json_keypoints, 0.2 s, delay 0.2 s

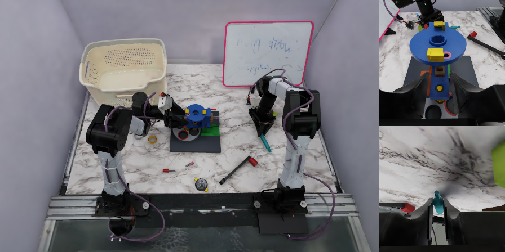R 314 -284 18, -30 9 -95, 28 -94 -17, 18. L 332 54 127, -3 -100 -1, -100 3 1, 38. Camera -168 55 940, 49 -1 -87, -1 -100 1
{"right": {"points": [349.8, -294.5, 131.8, 308.4, -266.3, 21.1, 319.0, -301.9, 14.5]}, "left": {"points": [335.4, 173.7, 127.5, 302.6, 54.7, 126.7, 360.5, 52.8, 126.3]}}

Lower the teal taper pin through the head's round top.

{"right": {"points": [349.3, -294.4, 152.4, 311.4, -274.7, 39.9, 316.9, -293.6, 36.5]}, "left": {"points": [335.2, 173.7, 127.2, 302.5, 54.7, 126.5, 360.2, 52.8, 126.0]}}
